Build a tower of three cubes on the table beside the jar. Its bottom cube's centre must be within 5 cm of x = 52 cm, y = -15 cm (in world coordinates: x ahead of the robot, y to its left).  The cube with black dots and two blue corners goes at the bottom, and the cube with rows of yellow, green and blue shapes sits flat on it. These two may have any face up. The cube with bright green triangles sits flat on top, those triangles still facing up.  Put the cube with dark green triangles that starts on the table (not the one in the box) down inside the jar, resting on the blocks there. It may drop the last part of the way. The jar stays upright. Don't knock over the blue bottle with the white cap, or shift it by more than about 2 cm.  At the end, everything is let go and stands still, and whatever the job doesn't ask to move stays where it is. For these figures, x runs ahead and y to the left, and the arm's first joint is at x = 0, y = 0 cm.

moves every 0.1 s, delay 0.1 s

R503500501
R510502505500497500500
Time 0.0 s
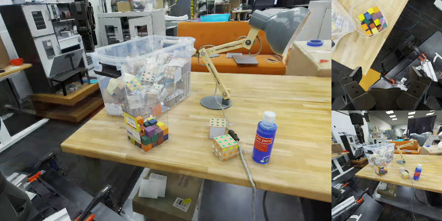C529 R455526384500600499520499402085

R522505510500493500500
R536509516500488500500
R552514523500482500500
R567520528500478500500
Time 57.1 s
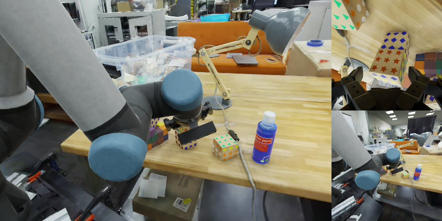C529 R517589390512570570405529487082

R498472475
R510467476495500501500
R522464480489500501500
R540460485483500502500
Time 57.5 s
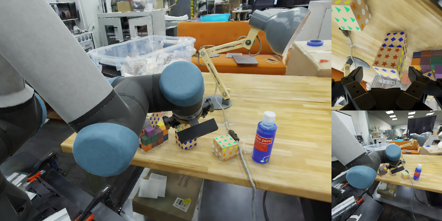C529 R517583385512571569405529487082

R554456489477500503500
R563453492474500503500
R568451494472500504500
R564454496474500503500
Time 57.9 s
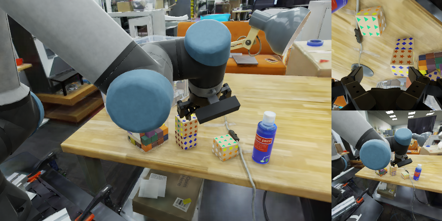C529 R528575382509582556404523482082

R558458497477500503500
R541469498483500502500
R527479499489500501500
R515487500494500500500
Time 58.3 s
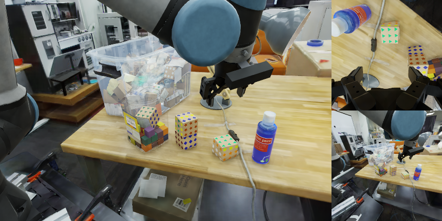C529 R543564380507592538404516478082

R508493501
R504496501
R502498501
R501498501
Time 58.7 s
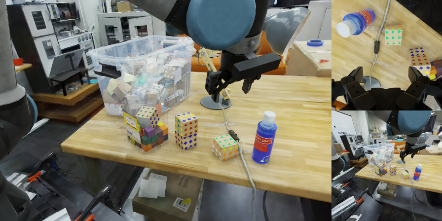C529 R545563380507593536404515478082

hold
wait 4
R500511500497500501500
R501538499489500503500
R501572498479500505500
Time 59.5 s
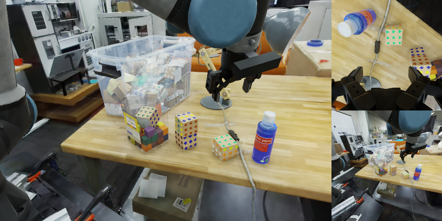C529 R545563380506593535404515478082

R500600496471500506500
R498609495467499505500
R497596496470499503500
R498568497478499502500
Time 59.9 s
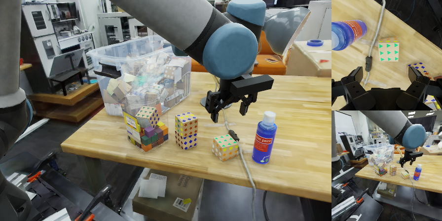C529 R545587379501599512403504475082

R499541498486499501500
R500521499493500500500
R500510499497500500500
R501504500
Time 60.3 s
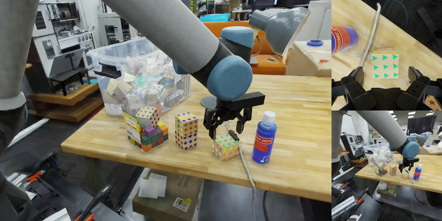C529 R544597379499600500403500474082

R501502500
hold
hold
hold
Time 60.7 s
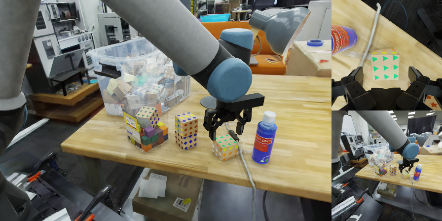C529 R544597379500600500403500475082

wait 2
R500503500
R500506500
R500509500
R499510500
R499511501500500500495
R498511500500500500495
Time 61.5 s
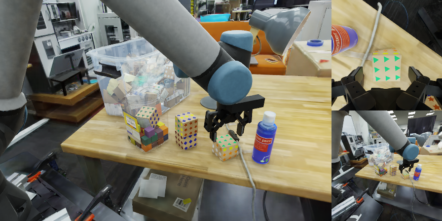C529 R545599379500600500403500475082

R498511501500500500495
R497511500
R497510500
R497509500
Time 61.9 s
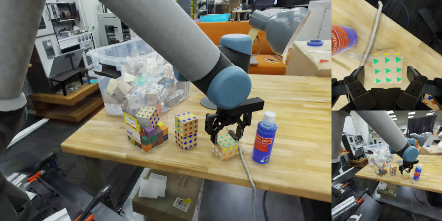C529 R545601379501600500403501475077

R497508500
R497507500
R497507500
R497507500
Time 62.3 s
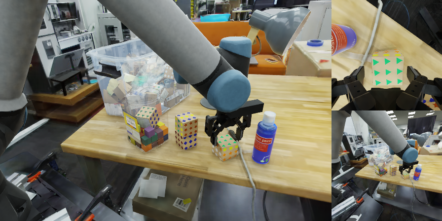C529 R545602379501600500403501475077

R497507500
R497507500
R497507500
R496506499
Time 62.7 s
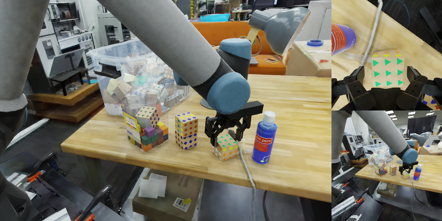C529 R545604380501600500403501475077

R496506499
R496506499
R497506499
R497507499
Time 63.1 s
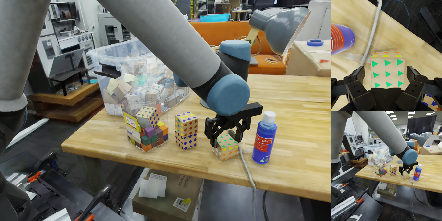C529 R545605380501600500403501475077

R497506499
R497505499500500501460
R497504499500500501460
R497503499500500501460
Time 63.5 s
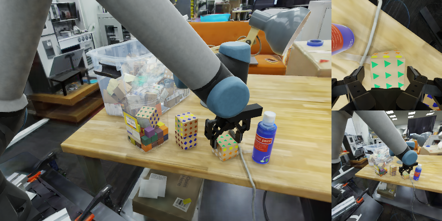C529 R545605380501600500403501475077

R497503500
R497502499500500501460
R497502499499500501460
R497500499499500501460
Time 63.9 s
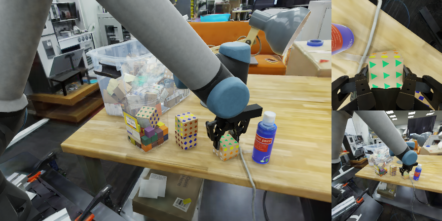C529 R545606380501600500403501475052

R497500499500500501460
R497500499500500501460
R497500499
R497500500
R497500500
R498500499
R498500499
R498500499
R498500499
R498500499
R498500500
R498500500
R498500499
R498500499
R498491499
R498483500
R498469500500499500490
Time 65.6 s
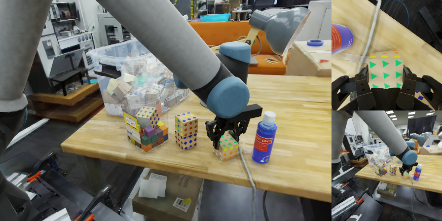C529 R544605379500600500403500475052

R499456500500498500490
R498440501500495500490
R497428502500492500490
R485423508500490499490
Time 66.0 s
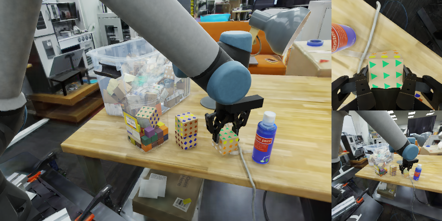C529 R544595379499600500404499472052

R473422514500488499490
R465432518500488499490
R461442520500489499490
R469460516500492499490
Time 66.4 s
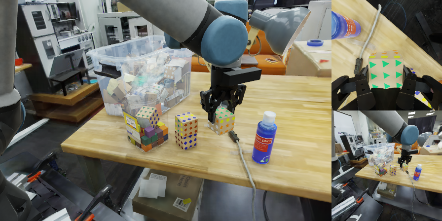C529 R539580382499600500407499465052

R478474511500495500490
R487485506
R493492503
R496495501
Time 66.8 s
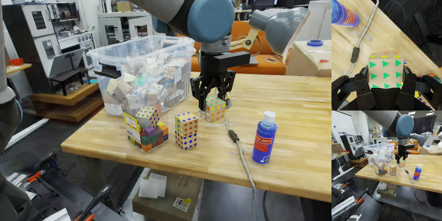C529 R533572385499600500408500460052

R497497500
R498497500
R499498500
hold
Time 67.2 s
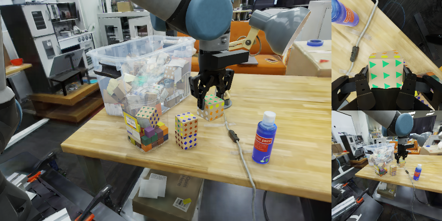C529 R532572386499600500409499459052

hold
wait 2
R483505511
R449511528
R431515536
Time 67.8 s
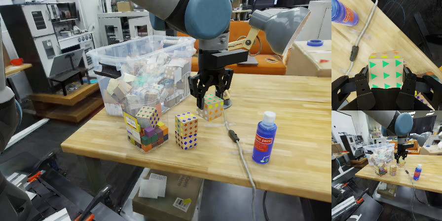C529 R531572386499600500409499459052

R439513531
R456509521
R475505512
R488502506
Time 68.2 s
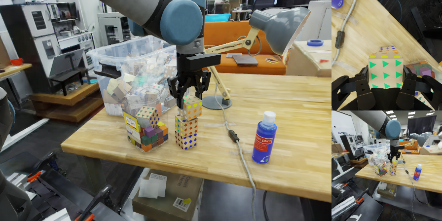C529 R517575394499600500409499459052

R496501502
hold
R505499499
R506499498
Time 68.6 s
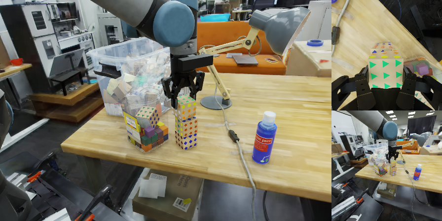C529 R513575396499600500409500459052

R505499498
R505499498
R503500499
R502500499
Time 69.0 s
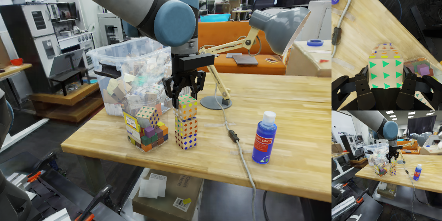C529 R515575395500600500409500459052

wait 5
R499501501
R499502501
R499503501
R499504501
R499505500
R499505500
